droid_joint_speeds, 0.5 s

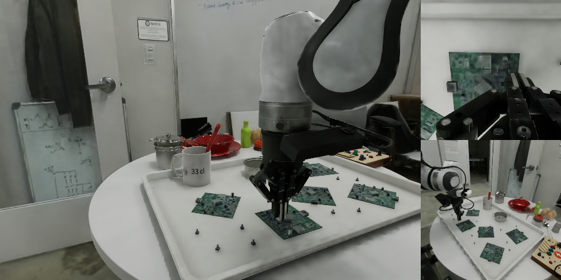R joints 13 21 7 -142 -11 162 37, 436 174 49, -1 -2 -100, 12 99 -2, 2. Camera 129 497 305, 84 -47 -25, -49 -87 -2

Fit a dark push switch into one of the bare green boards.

[0.02, 0.06, -0.02, 0.01, -0.02, 0.04, 0.01, 1.00]
